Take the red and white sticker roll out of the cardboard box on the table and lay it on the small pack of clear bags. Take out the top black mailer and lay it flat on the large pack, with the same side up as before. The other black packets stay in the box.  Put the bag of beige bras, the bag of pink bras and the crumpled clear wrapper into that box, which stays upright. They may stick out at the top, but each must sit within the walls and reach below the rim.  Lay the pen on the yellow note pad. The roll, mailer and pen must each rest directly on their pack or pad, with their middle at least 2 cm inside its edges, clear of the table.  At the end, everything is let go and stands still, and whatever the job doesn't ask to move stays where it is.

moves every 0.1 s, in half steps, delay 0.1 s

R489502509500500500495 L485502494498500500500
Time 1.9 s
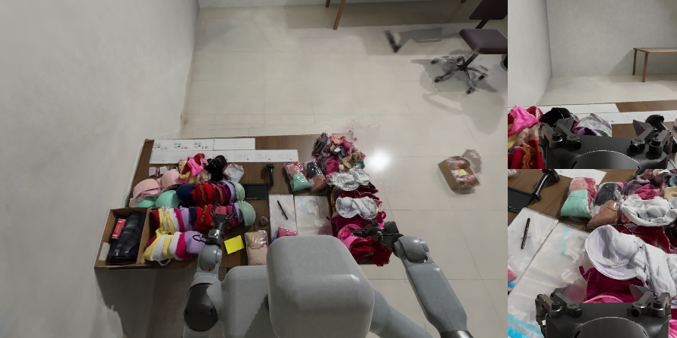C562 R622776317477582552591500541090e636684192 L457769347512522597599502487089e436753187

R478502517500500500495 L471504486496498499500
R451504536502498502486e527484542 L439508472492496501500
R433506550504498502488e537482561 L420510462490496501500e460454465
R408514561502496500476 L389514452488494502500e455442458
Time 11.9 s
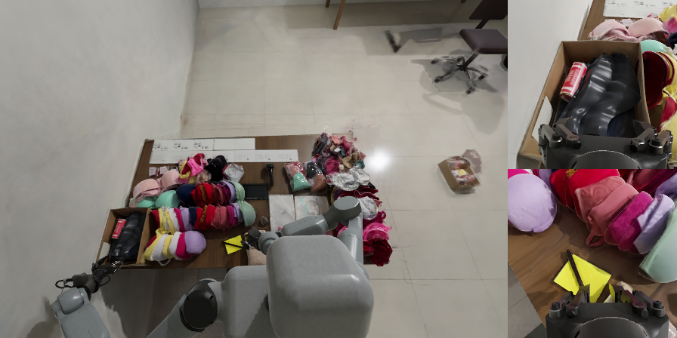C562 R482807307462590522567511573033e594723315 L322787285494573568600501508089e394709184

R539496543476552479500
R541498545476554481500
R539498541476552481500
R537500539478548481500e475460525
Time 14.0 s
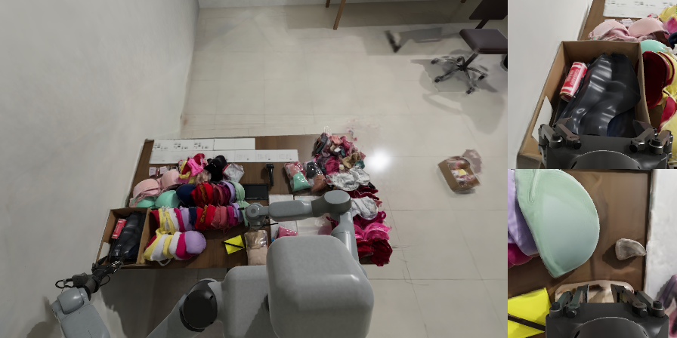C562 R498820318499600502600500508035e584720320 L322787285494573568600501508089e394709184

R500506437
R502502450e496498501
R505502462e496494503
R503500480
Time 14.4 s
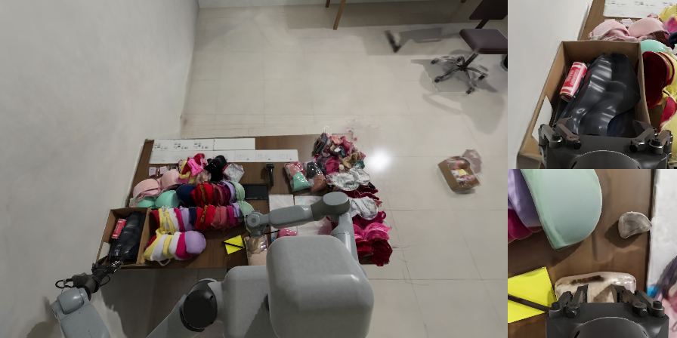C562 R499821309499600502600501508035e584722319 L322787285494573568600501508089e394709184

R502502488
R501502496
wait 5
R499488504
R498476512
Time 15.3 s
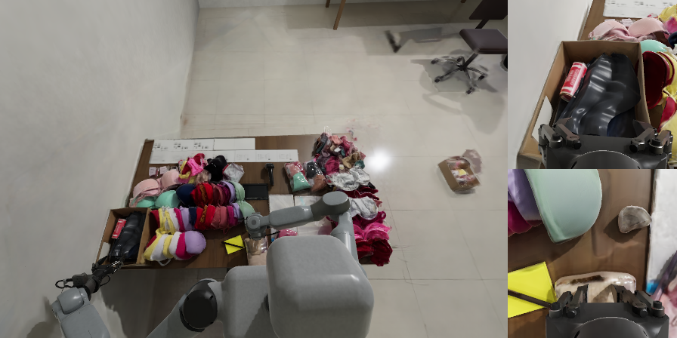C562 R499820307499600501600501509035e584720320 L322787285494573568600501508089e394709184

R510452532
R522436547
R565446559502518500500
R602464557502534500500
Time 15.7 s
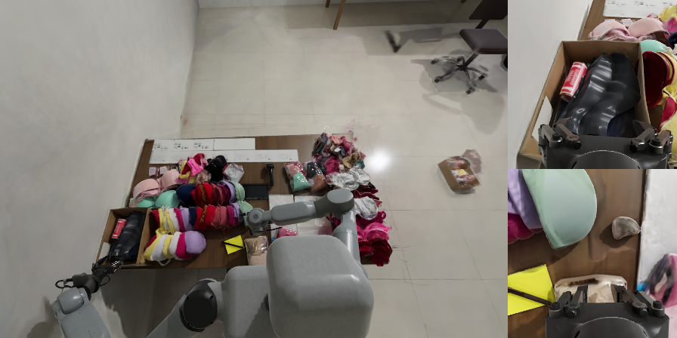C562 R503811313499600501600501506035e592715319 L322787285494573568600501508089e394709184

R628484553502540498500
R629490547502538498500
R616494541502532500500
R602494537502528500500
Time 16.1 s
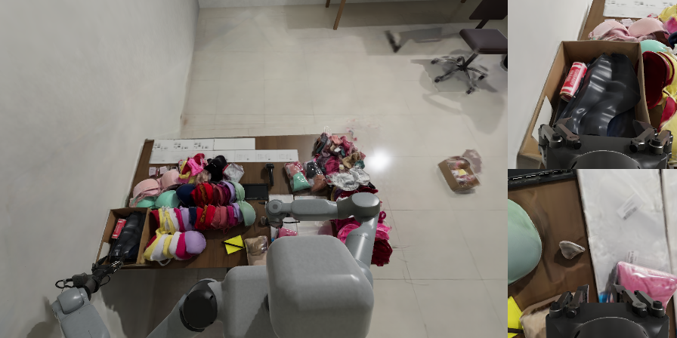C562 R526809321500600501598500482035e610710311 L322787285494573568600501508089e394709184

R583494529500524500500
R569494527500520500500
R550494522502514500500
R538494517502510500500
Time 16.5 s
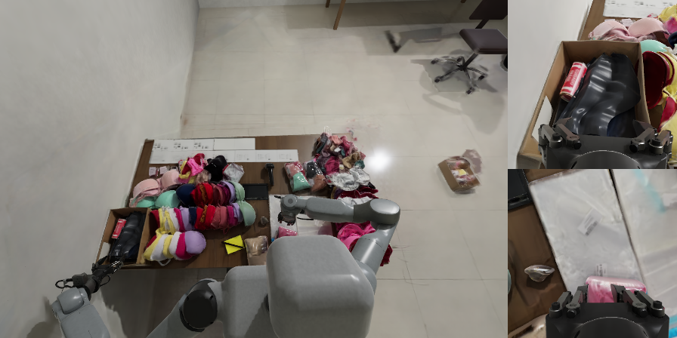C562 R540809325500600501595500470035e621708304 L322787285494573568600501508089e394709184

R519496510502506500500
R509496509
R501496506
R501496506
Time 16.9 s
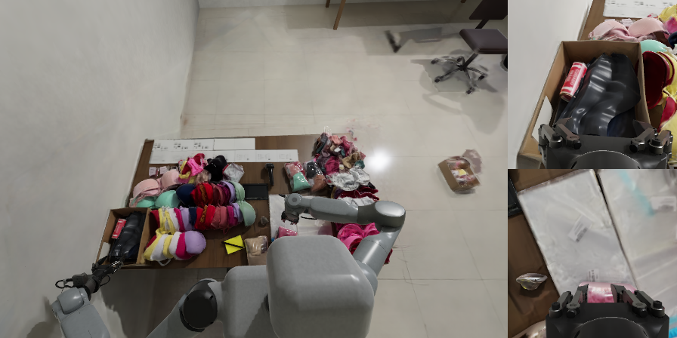C562 R542809326500600501595500467035e624707302 L322787285494573568600501508089e394709184

R499496506
R501496506
R501496506
R499498504
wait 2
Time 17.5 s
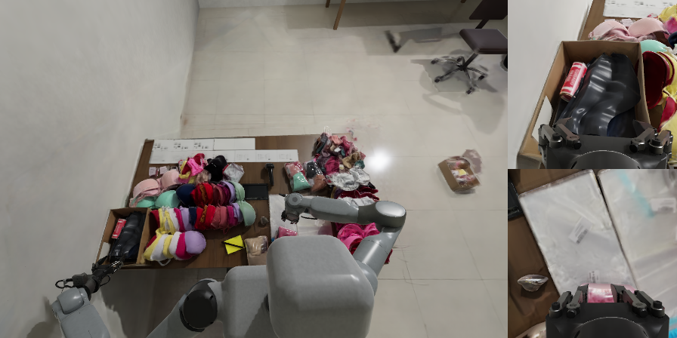C562 R542808326500600502594500467035e624707302 L322787285494573568600501508089e394709184

hold
R500514500
R500526500
R501554496
R499572494
R498572482
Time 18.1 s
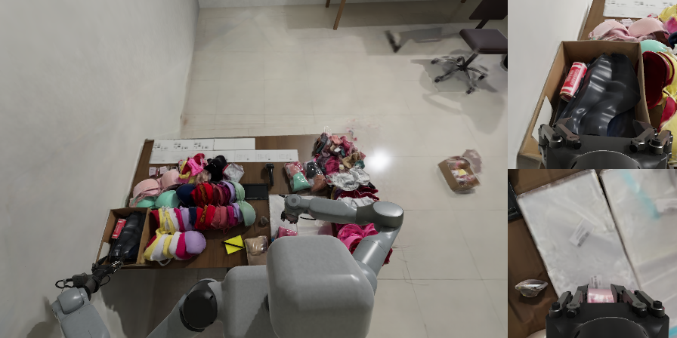C562 R542817328500600503594501467035e623710302 L322787285494573568600501508089e394709184

R494560471
R484534454498490500500e491534495
R477514441498482500500e490526497
R470504434498478500500
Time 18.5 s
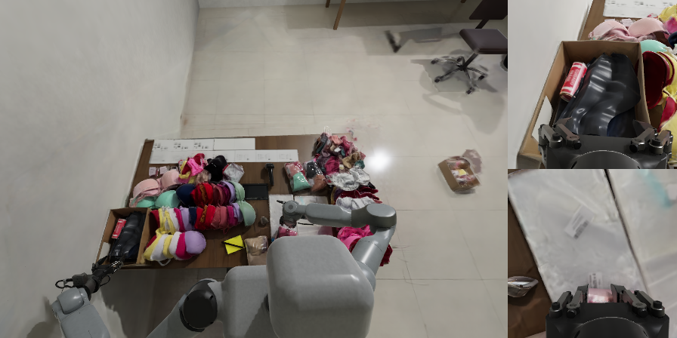C562 R540824321500600503596501472035e620715302 L322787285494573568600501508089e394709184

R474502438498478500500
R480502449496482499500
R487502462498486500500
R493502479498492500500
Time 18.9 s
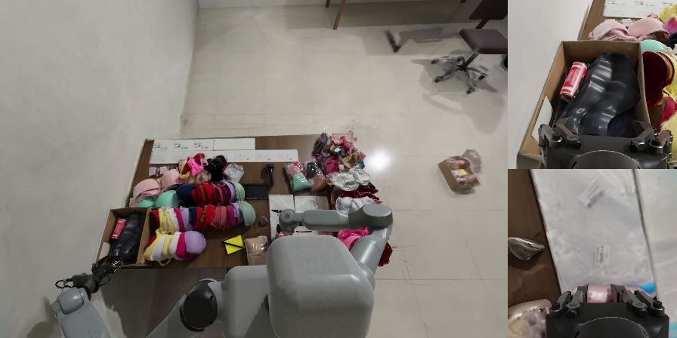C562 R536824313500600503599501484035e619716303 L322787285494573568600501508089e394709184

R498502486
R501502494
R502502496
R502502496
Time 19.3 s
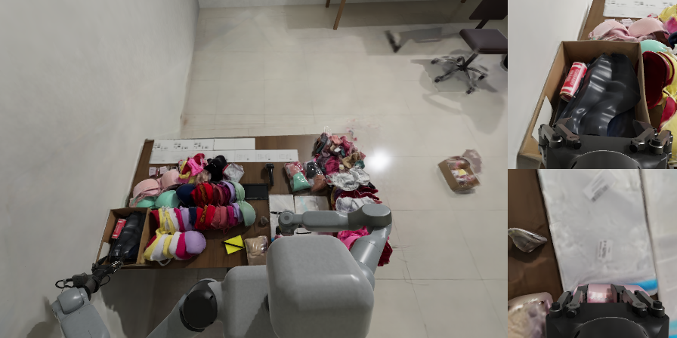C562 R535824312500600502599501485035e618717303 L322787285494573568600501508089e394709184

R502502496
R502502496
R501502496
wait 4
R501486504
R501472510
R498440528
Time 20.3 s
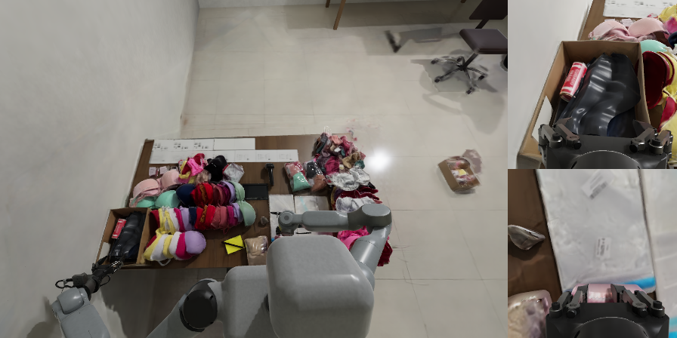C562 R536822311500600500599500485035e619715303 L322787285494573568600501508089e394709184

R501418540
R519404569510500501500
R540400586514498500500
R566416601518496500494e552428472
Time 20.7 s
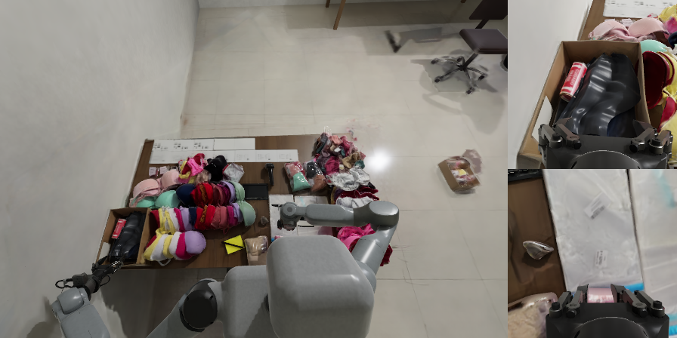C562 R539806321501600503599500487035e623707302 L322787285494573568600501508089e394709184

R579432607522494501494e558432459
R595446607525496497488 L497508512500504500500
R596450605524496499491 L493518523502506500500
R596452601522494499487 L484536544506510499500
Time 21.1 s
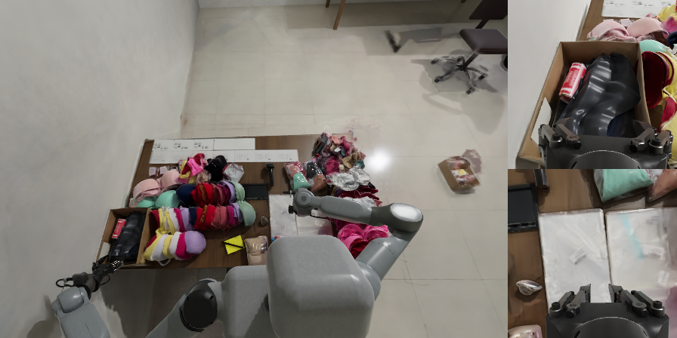C562 R555795341500598518600501494025e633697294 L321788288495572569600501506089e392710188

R602450604522496499491 L479552556508514499500
R596450603522496499488 L474554559510514499500
R596452601522498499492 L475556553508512499500
R585456589520498501492 L479554536504508499500
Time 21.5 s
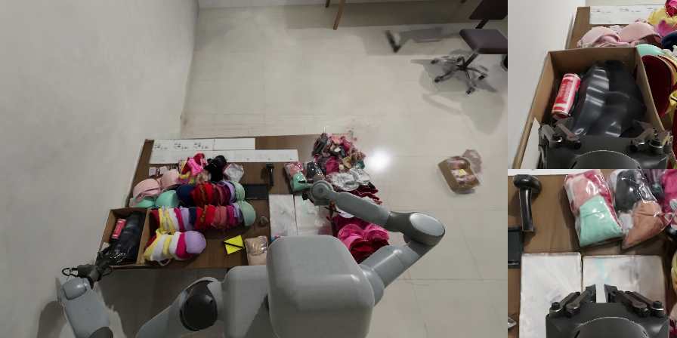C562 R573786360500595532600500500012e640692284 L318798300504567574600501494089e385714200

R579460579518498500500e519474464 L485548526502504498500
R564466565514498500500e513476475 L490548517
R555470555510498499500 L496548514
R539478541508498499495 L499540510
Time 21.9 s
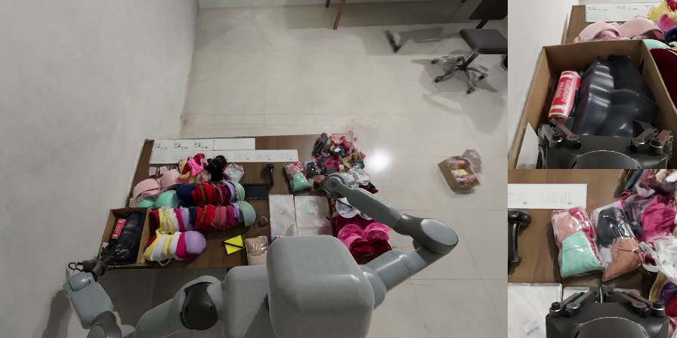C562 R585780373498591541600500503005e643689278 L317807305506566574600500492089e382719210

R530484530508500499495 L497534506
R512488514 L498520502500498500473
R505492507e500490498 L500510498500498500473
R501494504e500490500 L501506496500500500480
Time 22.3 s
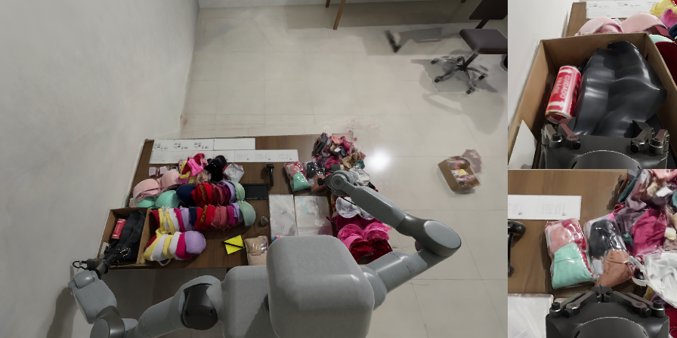C562 R588779377499590544600499503000e644688277 L316810307505566575600501492069e382722213

R500496502 L503508492498500500494
R498496504 L501510492
R498496502 L501508492
R498496502 L501508492
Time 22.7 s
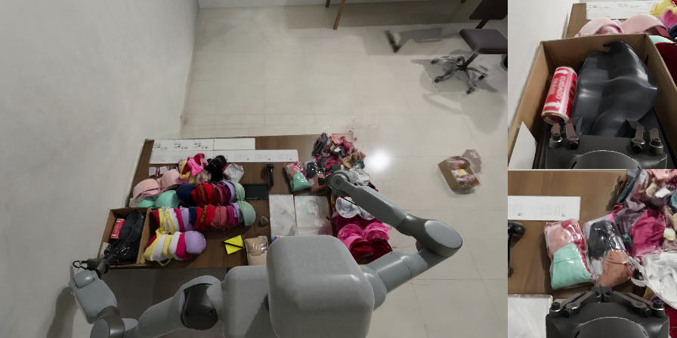C562 R589779377499590544600499503000e644687277 L316810307505566575600501492065e382721213

L501494494
L501478496
L501446504
L500416514
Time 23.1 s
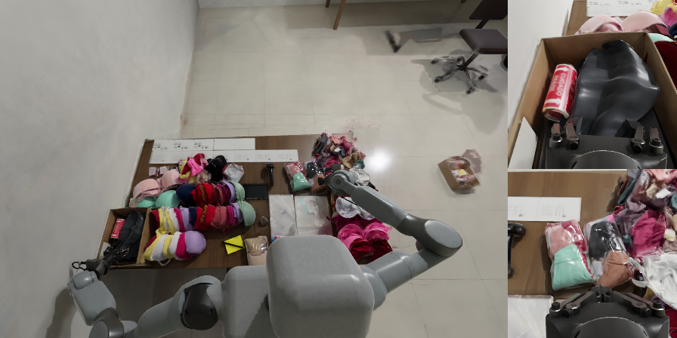C562 R588778377499590544600500503000e644687277 L316808304505568573600500493064e382719210

L499396524
Re498482504 L501394524
Re497478506 L501408522
L501420520
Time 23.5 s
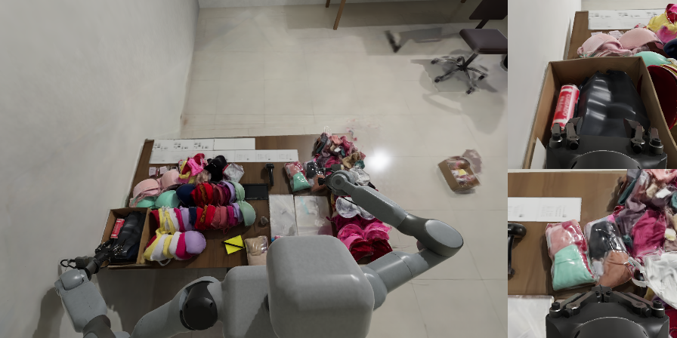C562 R589778377499590544600500503000e644686277 L316790306505568574600500493064e382712205

L502442516
L502454514
L503474510
L501486510
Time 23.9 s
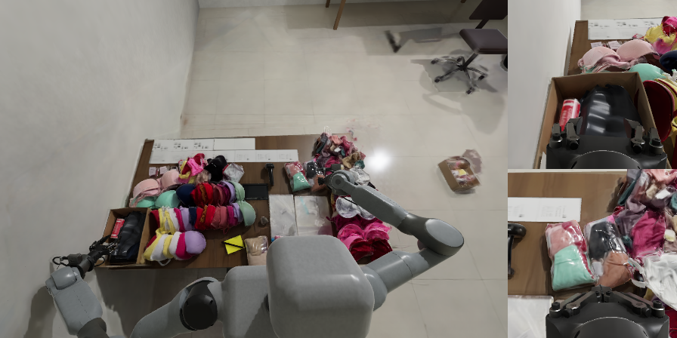C562 R589778377499590544600499503000e644685277 L316783307505567574600500493064e382710203

L501492508
L501492508
L501492508
L501492508
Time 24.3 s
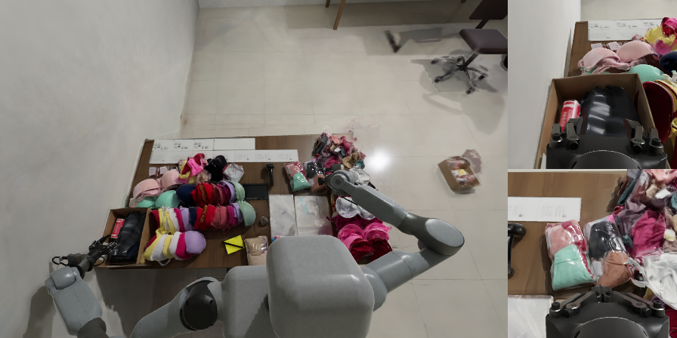C562 R588778377499590544600500503000e644684278 L316783307505567574600500493064e382710203

L501492506
L501492506
L501496504
hold
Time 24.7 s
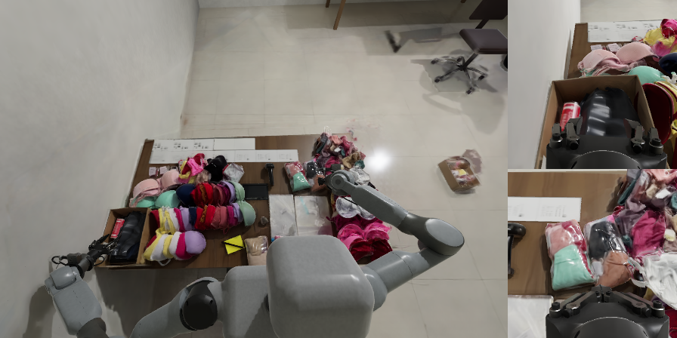C562 R588778377499590544600500503000e644684278 L316782308505567574600501493064e381709203

hold
hold
L498512498502500502526
L497526494501500504526
L492554485501500508519
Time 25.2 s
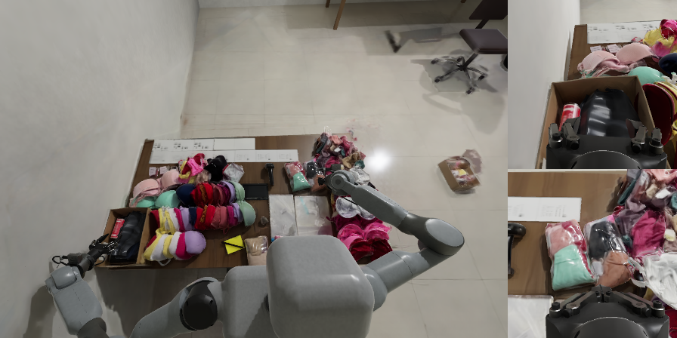C562 R588778377499590544600500503000e644684278 L316783308504566575600503492085e382711203

L489572478500500512505
L489580476498500512500
L491576479500500512500
L493566491501498506500
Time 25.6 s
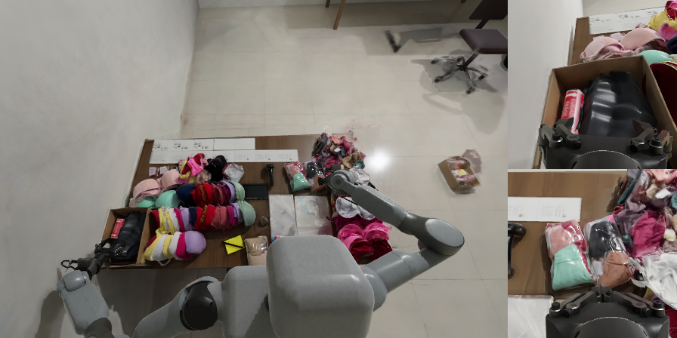C562 R588778377499590544600500503000e644684278 L314797305499565576599512491089e383715204

L497564494
L498548502
L496540503
L495528505498500498500
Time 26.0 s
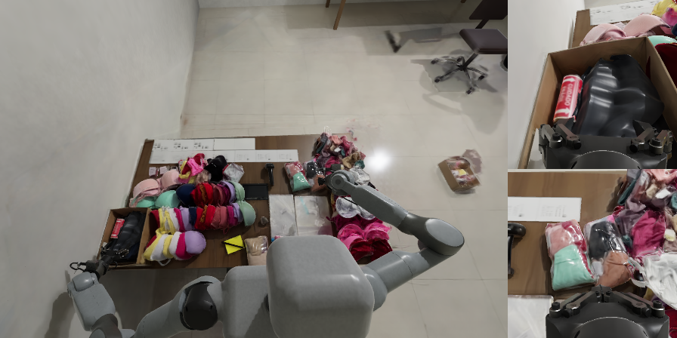C562 R588778377499590544600500503000e644684278 L314807305498565576599512492089e383719208

L494522503
L494516501497500492500
L498518500498500486500
L494512501498498486500
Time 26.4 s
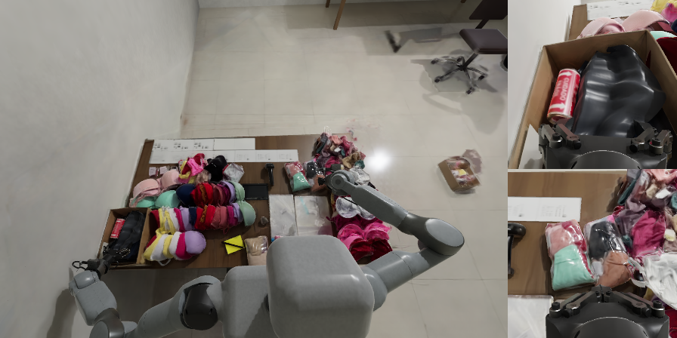C562 R588778377499590544600500503000e644684278 L314810306503566575599506490089e382721213

L494514499498498488500
L494508499499498494500
L494504497
L499502496
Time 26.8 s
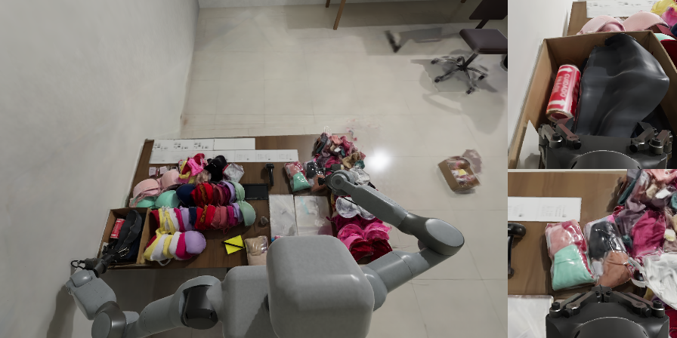C562 R588778377499590544600500503000e644684278 L313812307506566575600501491089e381723218

hold
hold
hold
hold
L500492500500494500500
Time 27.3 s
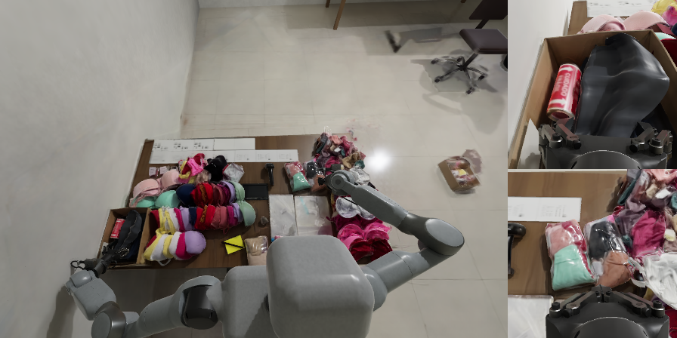C562 R588778377499590544600500503000e644684278 L313812306506566575600501491089e381722217

L500482502500492500500
L501476504501492496500
L499476506499490492500
L494480503498486488500
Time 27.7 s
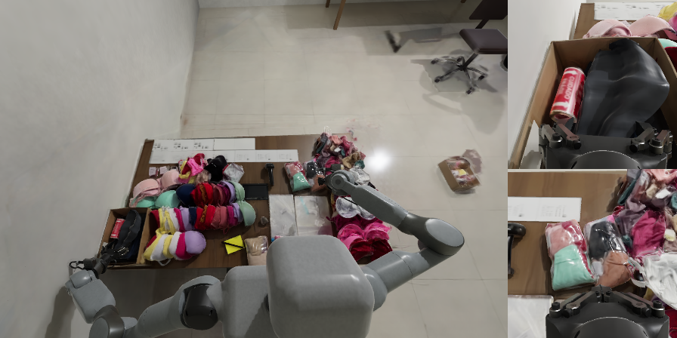C562 R588778377499590544600500503000e644684278 L313808307502566575600498499089e381721214

L491482505498486484500
L491484505498488486500
L490488503497490490500
L496494501499496494500
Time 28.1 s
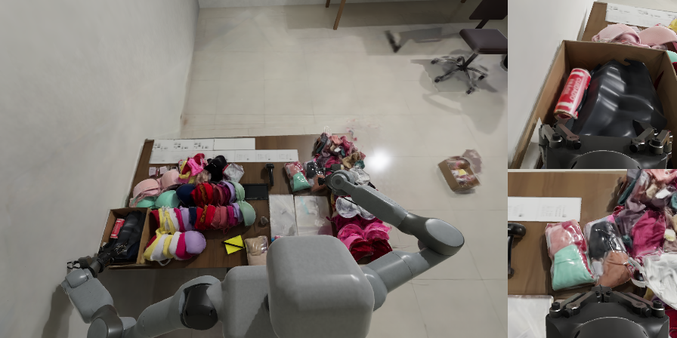C562 R588778377499590544600500503000e644684278 L311806307503568573599488508089e381720215

L496494503
L498498502
hold
hold
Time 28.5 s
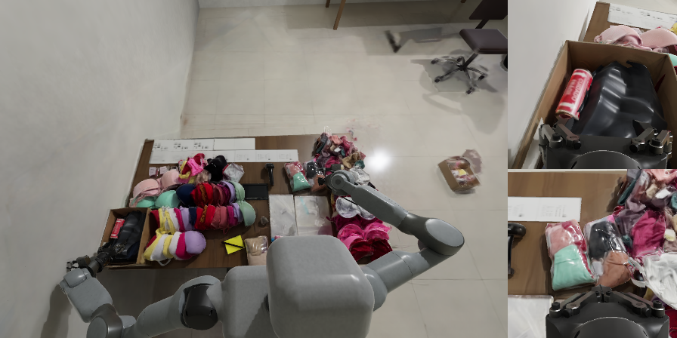C562 R588778377499590544600500503000e644684278 L311805307503568574599487508089e381720216

hold
L502510502
L502520502500498500500
L504526501
L508526497
L513516496502504500500
